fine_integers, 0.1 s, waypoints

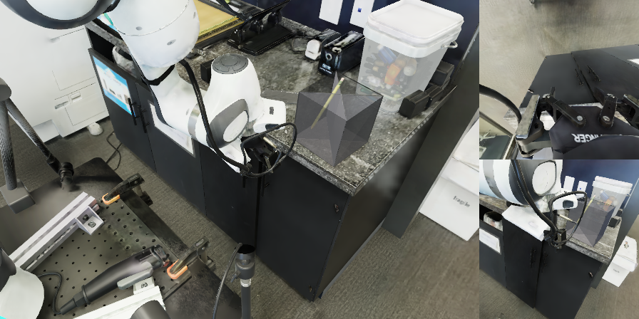R 618 -24 378, 26 0 -96, 3 100 1, 85. Camera 143 -474 1055, 47 52 -71, 74 -67 0
61775,-2368,37821,490,28756,86,8480

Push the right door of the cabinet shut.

61917,-2392,37571,506,28710,97,8454
